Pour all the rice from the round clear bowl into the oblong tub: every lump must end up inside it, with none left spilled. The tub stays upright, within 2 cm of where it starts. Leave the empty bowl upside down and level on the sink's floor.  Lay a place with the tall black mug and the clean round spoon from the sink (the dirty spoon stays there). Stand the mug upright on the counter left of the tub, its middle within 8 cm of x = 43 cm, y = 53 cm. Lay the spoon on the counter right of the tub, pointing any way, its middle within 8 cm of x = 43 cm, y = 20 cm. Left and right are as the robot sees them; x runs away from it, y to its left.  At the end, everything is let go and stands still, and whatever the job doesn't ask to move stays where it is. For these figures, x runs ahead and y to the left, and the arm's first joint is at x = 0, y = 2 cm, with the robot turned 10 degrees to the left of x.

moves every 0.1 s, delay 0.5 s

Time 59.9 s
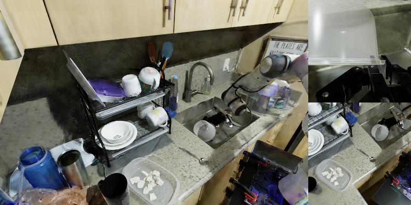C531 R578678450409532475475502597011e644554404

R502521503
R502520502
R502519502
R502517502
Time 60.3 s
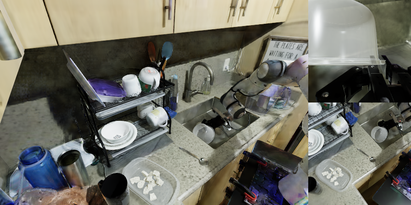C531 R577685451409533476475502597011e644560405

R502516502
R502513502
R503511502
R503509501
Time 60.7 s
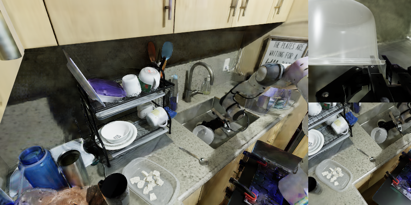C531 R577688451409532476475502597011e644564405

R503508501
R502508501
R502508501
R502508500
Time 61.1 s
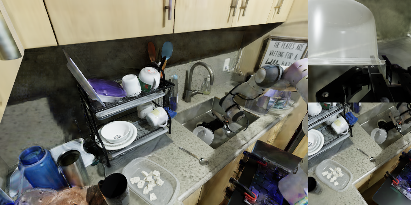C531 R577690451409532476475502597011e644566405

R501505500
R501503501
hold
hold
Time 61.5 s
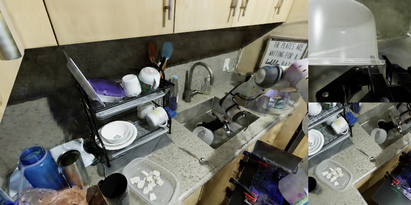C531 R578691451409533476475501597011e644566405

hold
hold
hold
hold
